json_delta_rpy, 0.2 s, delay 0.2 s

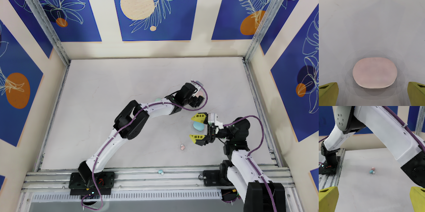R 170 -146 202, 18 98 0, 98 -18 0, 76. L 449 -211 45, 63 -57 -53, -67 -74 -1, 71. Camera -179 -9 961, 52 0 -86, -2 -100 -1

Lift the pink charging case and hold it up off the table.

{"left": {"position": {"x": -1.3, "y": -0.5, "z": -0.1}}}
